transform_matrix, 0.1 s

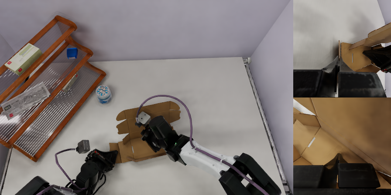R 320 -17 21, 42 51 -75, 75 -66 -3, 0. L 276 128 19, 86 -30 -41, 11 -67 73, 1. Camera 58 13 918, 46 -3 -89, -4 -100 1
right matrix: 0.503 0.755 0.420 0.320 0.553 -0.655 0.514 -0.017 0.664 -0.026 -0.747 0.021; gripper: 0.000
left matrix: 0.495 0.112 0.862 0.276 0.678 -0.670 -0.302 0.128 0.544 0.734 -0.407 0.019; gripper: 0.001

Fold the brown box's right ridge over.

right matrix: 0.521 0.729 0.443 0.322 0.550 -0.684 0.478 -0.025 0.652 -0.006 -0.758 0.013
left matrix: 0.493 0.112 0.863 0.276 0.678 -0.670 -0.301 0.128 0.545 0.734 -0.406 0.019; gripper: 0.000
